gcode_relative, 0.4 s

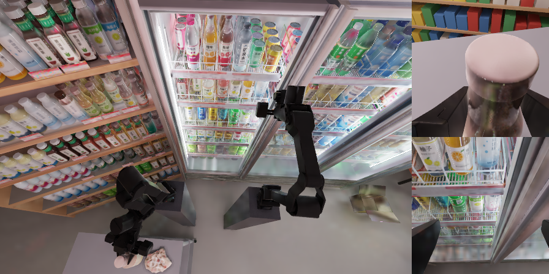R 351 -228 418, 75 1 -66, 0 -100 -2, 85. L -267 359 155, -87 19 -45, 21 98 1, 36. Camera -164 39 1012, 50 3 -86, 7 -100 0

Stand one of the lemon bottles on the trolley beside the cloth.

T2 G91 G1 X-0.4 Y0.3 Z0.9 A0.1 B0.2 C0.2 S54.0
